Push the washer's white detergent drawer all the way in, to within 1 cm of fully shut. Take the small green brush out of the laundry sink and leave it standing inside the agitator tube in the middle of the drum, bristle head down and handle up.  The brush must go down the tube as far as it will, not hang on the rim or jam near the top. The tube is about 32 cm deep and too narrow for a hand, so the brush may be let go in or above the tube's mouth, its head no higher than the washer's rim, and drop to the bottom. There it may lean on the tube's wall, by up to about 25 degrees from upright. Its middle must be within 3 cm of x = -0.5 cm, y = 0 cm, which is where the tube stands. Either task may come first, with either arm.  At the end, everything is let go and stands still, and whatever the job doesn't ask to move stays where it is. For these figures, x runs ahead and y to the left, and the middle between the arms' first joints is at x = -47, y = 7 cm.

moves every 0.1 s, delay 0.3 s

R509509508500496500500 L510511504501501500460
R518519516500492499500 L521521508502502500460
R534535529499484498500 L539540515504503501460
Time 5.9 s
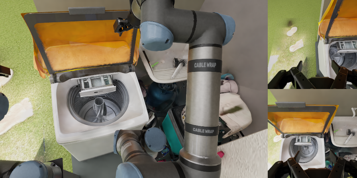C556 R509603385487589545595499530087 L379642343485589543596502528087

R547548540499478498500 L553555521506504501490
R557558548498473497500 L565567525507505501460
R564565554498470497500 L572574528508505501460
R568569557498469497500 L576578529508506501460
R570571558498468498500 L579580529509506501460
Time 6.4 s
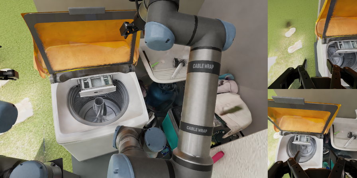C556 R518612392482589541590498543087 L389653347486587547597502526048

R571572559499468498493 L580581529509506501460
R571573559499467498493 L580582529509506500470
R569574560499467498487 L580582529509506500484
R568575561499467497487 L580582529509506501492
R565576563499467497488 L580582528509506501495
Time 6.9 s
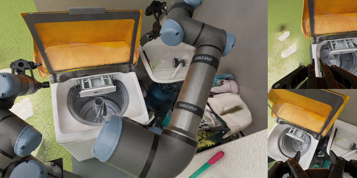C556 R536630408474591533573497568087 L409674356488583554598501520012

R563576564499467497489 L580582528508506501500
R559576567500466497490 L579582528508506501500
R556577569500466496490 L579582528508506501500
R551579572501466496490 L577583529508506501500
R548579574501466496490 L575585530508505501500
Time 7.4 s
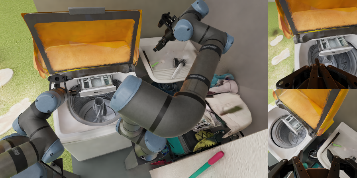C556 R556653427467592521546496589072 L434699365491578562599500514001

R544580576501466496489 L571587533508505501500
R542581577502466496490 L567589536508505500500
R540581577502466497489 L556583545507504500500
R539581577502466497490 L546577552506504500500
R538582577502466497490 L528558554504503500500
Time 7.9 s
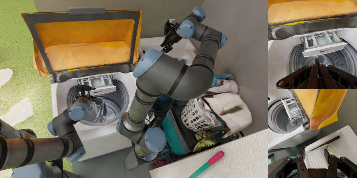C556 R573678451465593509508494599059 L460726376494572569600500508001

R538582577502466496490 L513541555503502500500
R537584576502466496490 L500526553
R536585575502466496491 L492514552
R533588573501467497491 L488507551
R531591571501468497493 L486503551
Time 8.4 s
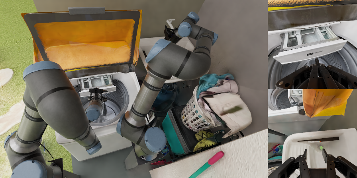C556 R585702474468595499473492596046 L470745391497569573600500505001

R525596564501471498500 L485501551
R520601559502474498500 L484501551
R514597550502478498500 L484501549
R510593543502481499500 L484501547
R506576533501485499500 L487500538
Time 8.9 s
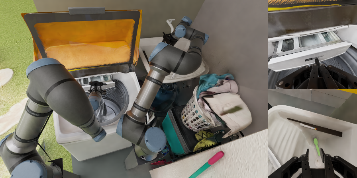C556 R595729496473596490443492582037 L467746406497568573600500504001

R504561525501489499500 L490500529
R502541516500493500500 L494500519
R501525509500496500500 L496500511
R500514504 L498500506
R500507502 L499500503
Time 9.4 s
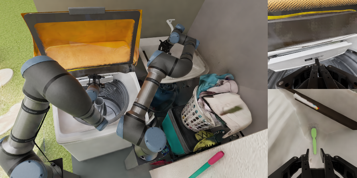C556 R597752507476596488430491571037 L463746418497568573600500504000

R500504501
R500503500
R499502500
hold
hold
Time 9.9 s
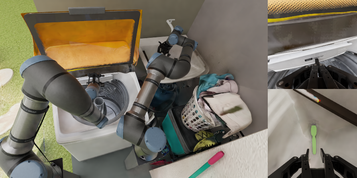C556 R598755508476596487429491570037 L462746419497568573600500504000

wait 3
R499516497 L501490483
R497532495 L502480467
R494545493 L491463449499499500514
R491554493 L480449436498498500507
R491549493 L463440432497496500520
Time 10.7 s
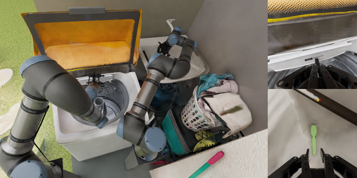C556 R597758508476596487429491570037 L462746418497568573600500504000

R492541494 L450434432495495499520
R494527496 L439431434495494499527
R496517497 L433430435494494499523
R497509499500500500462 L429430437494494499533
R498505499500500500462 L427431438494493499527
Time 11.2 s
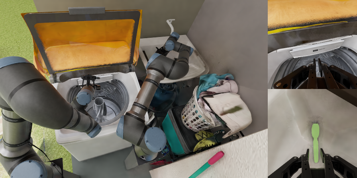C556 R595770506476596487429491570037 L455731401495570571600500507012

R499503500500500500462 L424432439493493499534
R500502500 L423432440493493499527
R500501500500500500476 L421433441493493499534
R500501500500500500483 L419434443493493499528
R503488501500500500483 L417434444493492498533
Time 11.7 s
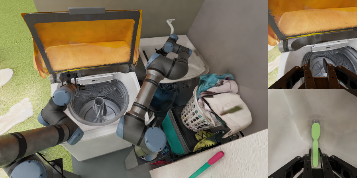C556 R594773505476596487429491570020 L434709383491575566599500514044

R506476503500500500483 L417434446493492498526
R511455501 L416434447492492498519
R515437499 L416434447492492498512
R517426494 L422439452493493498506
R517423489 L429444456494493498500
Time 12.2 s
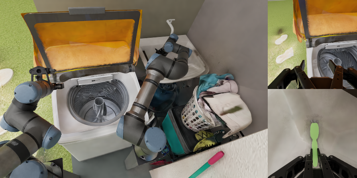C556 R594772505476596487429491570016 L410689367487580559598500521078

R515433488 L444455465495495498500
R512445488 L457465473497496499500
R508462491 L472477482498497499500
R506475494 L484486489
R504484497 L492492494
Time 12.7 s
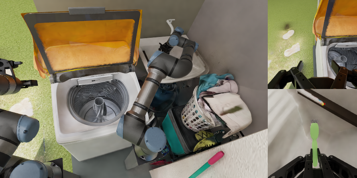C556 R599753503476596487429491570016 L387672353484584552596500529087

R503490499 L496496497
R502493500 L498497499
R502495500 L499498499
R501496500
R501498501
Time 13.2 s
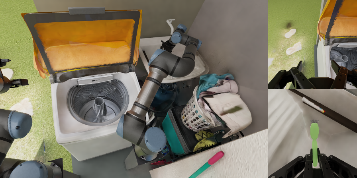C556 R600747502476596487429491570016 L382668350484585550595500531087

hold
hold
hold
hold
R499502500
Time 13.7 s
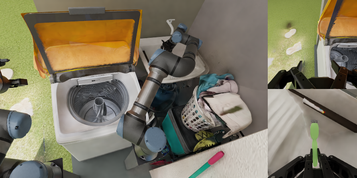C556 R601745502476596487429491570016 L382667350484585550595500531087

R499502499
R499503499
R499503499
R499502499
R499502499
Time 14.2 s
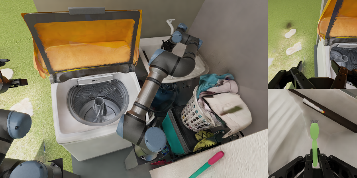C556 R601745502476596488429491570016 L382667350484585551595500531087

hold
hold
hold
hold
hold
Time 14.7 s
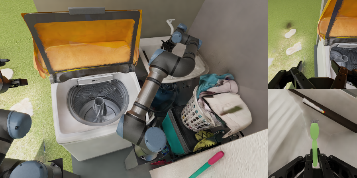C556 R600746502476596487429491570016 L382667350484585551595500531087

R497486487501500498490
R494474473501500496490
R489453454503500492490
R485436438504500490490
R478429425505500488490
R473427416506500487490
R464432410508499486490
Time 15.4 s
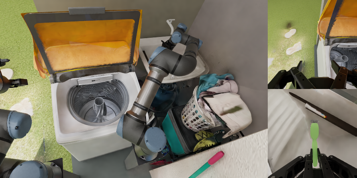C556 R599739494480597488428493569016 L382667350484585550595500531087

R457438406510499485490
R449447405512499485490
R443455404513499485490
R438462404514499485490
R435468404515499485490
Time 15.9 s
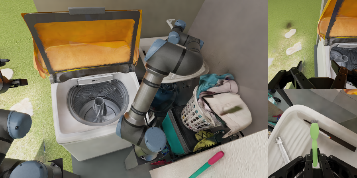C556 R590721472492600494427498569016 L382667350484585550595500531087

R431472405516499485490
R428475406516499485490
R423479410517499484490
R418483414518499484490
R411489423520499483490
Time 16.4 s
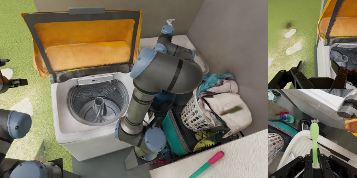C556 R571709443508599509427500568016 L382667350484585550595500531087

R406493431521498482490
R400499442523498481490
R395503450523498481490
R392507458524498481490
R389510463524498481490
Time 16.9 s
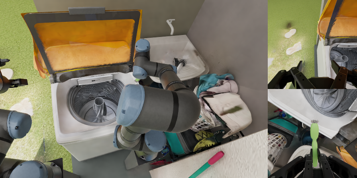C556 R545705419525593527426501567016 L382667350484585550595500531087

R388518467524498481490
R387524470524498481490
R390534474524497481490
R392543477523497482490
R408563485520497484490
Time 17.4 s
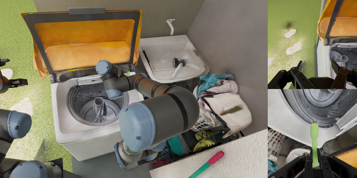C556 R512708406542577547425501566016 L382667350484585550595500531087

R422580491516497487490
R440588497512497490490
R454590502510498492490
R467576503507498494490
R477562504505499496490
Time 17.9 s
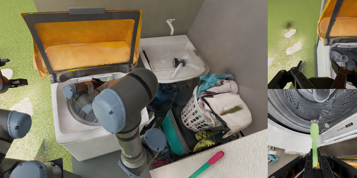C556 R483724401553557563423501564016 L382667350484585550595500531087

R485541503503499497490
R491525502
R495513501
R497506501
R498502501
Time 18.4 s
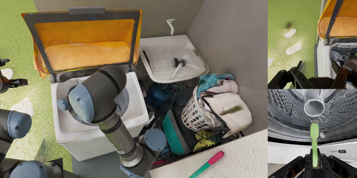C556 R473745402556549567422502563016 L382667350484585550595500531087

hold
hold
hold
hold
hold
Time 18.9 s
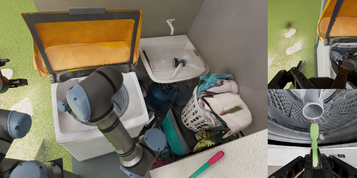C556 R472748402556548568422502563016 L382667350484585550595500531087

R502511498502500499490
R503522495504500497490
R503535495505500497490
R503544495504500497490
R502542497503500498490
R501538498
R501527499
R500517499
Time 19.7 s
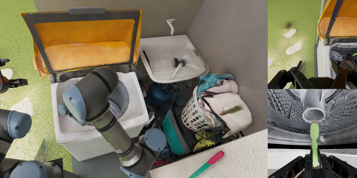C556 R472756401557544569422501563016 L382667350484585550595500531087

R500510499
R500505499
R500503500
hold
hold
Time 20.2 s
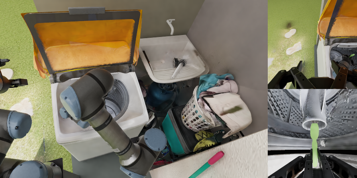C556 R472762401557543570422501563016 L382667350484585550595500531087

hold
hold
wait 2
R501499500500500500532
R500499500500500500532
R500499500500500500532
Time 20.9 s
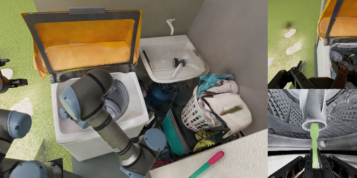C556 R472763401557543570422501563016 L382667350484585550595500531087

R501499500500500500532
R501499500500500500523
R501499500500500500508
R500485500
R500471500
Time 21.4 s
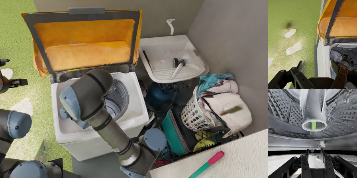C556 R472763401557543570422501563044 L382667350484585550595500531087

R500447500500501501500
R501428500
R511414502496507506507
R521407504493513511507
R537409507487522519512
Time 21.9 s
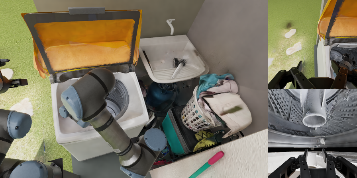C556 R473756401557543570422501563048 L382667350484585550595500531087

R550413509483529526512
R559420510480534531511
R563424511479538534510
R559433509480536533509
R554440508482533530509
